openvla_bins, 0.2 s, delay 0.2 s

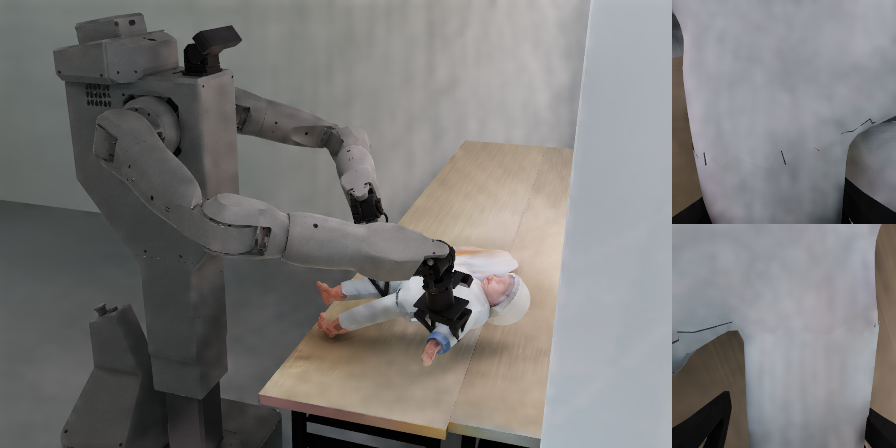R 244 242 1656, 19 80 57, 77 24 -59, 64. L 123 165 1829, 23 97 -5, -31 2 -95, 53. Base. Head 0 52. Camera 881, 0 -94 -34

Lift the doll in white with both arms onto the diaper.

130 120 124 128 129 126 65 129 122 124 126 128 127 35 128 128 128 128 128
